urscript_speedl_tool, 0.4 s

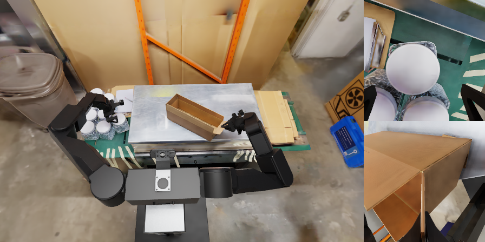R 241 948 539, -71 68 18, 57 70 -43, 2. L -413 1083 693, 21 98 6, 34 -1 -94, 99. Camera 1254, 1 86 52, 100 -2 0

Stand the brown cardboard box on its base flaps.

speedl(in_tool([-0.002, 0.007, -0.001, 0.00, 0.01, 0.01]), a=5) # right
rq_move(255) # right
speedl(in_tool([-0.003, 0.001, 0.016, 0.00, 0.00, 0.00]), a=5) # left
rq_move(1) # left
